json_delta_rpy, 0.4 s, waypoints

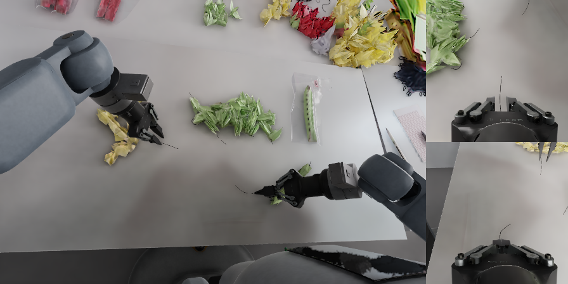R 248 -81 30, 5 64 -77, 100 -8 -1, 0. L 399 171 24, -15 -48 -86, -95 30 0, 19. Camera 135 204 715, 34 -23 -91, -7 -97 22

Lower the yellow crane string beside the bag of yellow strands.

{"right": {"position": {"x": -0.8, "y": 1.4, "z": 2.2}, "rotation": {"roll": 0.3, "pitch": -0.2, "yaw": 0.2}}, "left": {"position": {"x": 0.5, "y": -0.1, "z": 0.4}, "rotation": {"roll": 0.0, "pitch": -0.1, "yaw": 0.0}, "grip": 0.18}}
